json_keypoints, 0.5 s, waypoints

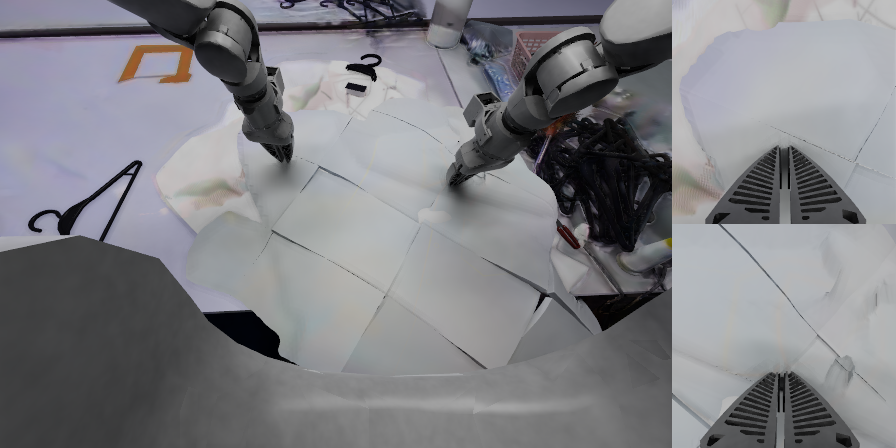R 318 -258 128, 26 3 -97, 21 -98 3, 5. L 393 164 136, 27 -4 -96, -16 -99 0, 9. Base. Head 0 60. Camera -112 26 653, 51 1 -86, 0 -100 -1
{"right": {"points": [287.2, -261.8, 243.4, 315.5, -245.8, 127.2, 320.8, -270.5, 127.8]}, "left": {"points": [360.3, 169.5, 251.4, 390.4, 149.7, 136.0, 394.9, 178.6, 135.9]}, "base": [0.0, 0.0, 0.000], "head": [0.000, 1.039]}

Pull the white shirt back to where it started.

{"right": {"points": [305.0, -235.5, 242.9, 333.9, -215.7, 127.3, 339.6, -242.4, 127.4]}, "left": {"points": [361.8, 190.7, 248.0, 391.7, 170.9, 132.5, 396.3, 200.1, 132.4]}, "base": [0.0, -0.8, -0.005], "head": [0.000, 1.038]}
